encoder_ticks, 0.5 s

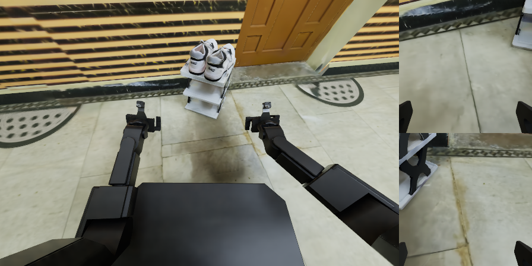R joints -15 32 41 -88 -30 -35 26, 609 -274 265, 85 -10 -52, -2 -99 16, 99. L joints 5 -9 1 87 1 -1 -35, 604 278 261, 84 9 -54, 1 -99 -14, 99. Torso joints 320. Base. Camera 218 26 772, 51 -1 -86, 0 -100 2
1877,2418,2513,1043,1702,1651,2343,99,2106,1946,2060,3039,2058,2036,1647,99,320,0,0,2048

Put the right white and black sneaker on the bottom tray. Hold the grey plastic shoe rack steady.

1877,2417,2512,1043,1702,1651,2344,99,2106,1946,2060,3039,2058,2036,1647,99,320,15,21,2040
